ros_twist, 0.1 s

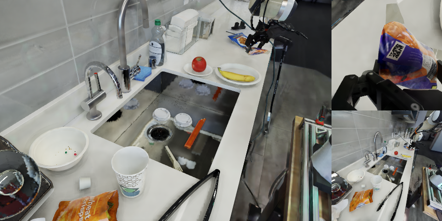R 376 -631 251, 15 -15 -98, 58 81 -4, 81. Camera 272 604 695, 35 -71 -61, -88 -48 6

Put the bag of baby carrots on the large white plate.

twist: {linear: {x: 0.023, y: 0.113, z: 0.005}, angular: {x: -0.05, y: 0.00, z: 0.07}}
gripper: {position: 0.041}
